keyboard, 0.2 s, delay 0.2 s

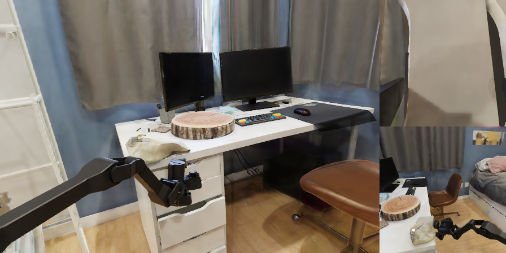R -61 465 826, 14 25 96, 8 96 -26, 86. Camera 357, -2 28 96, 100 8 0

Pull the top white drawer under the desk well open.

> f6 s3 k1
